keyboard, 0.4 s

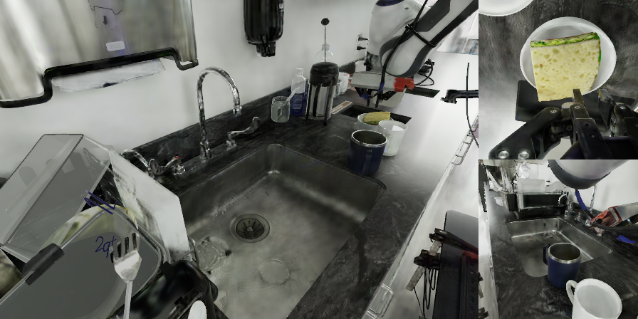R 448 331 859, 23 90 36, -85 0 53, 23. Camera 441, -2 53 84, 100 4 0

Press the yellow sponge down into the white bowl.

> a3 f20 w2 k1 x19
